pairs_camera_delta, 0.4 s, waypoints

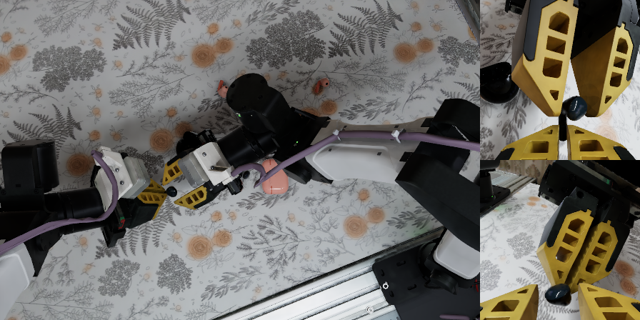R -95 44 668, -85 52 13, -52 -85 -2, 28. L -122 53 676, 82 -13 56, 44 78 -45, 4. Camera 762, 1 -20 -98

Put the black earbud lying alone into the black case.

R: rotation rx=+0.0 ry=+0.1 rz=+0.0 grip=-15 | L: position x=+0 y=+0 z=+0 grip=-4
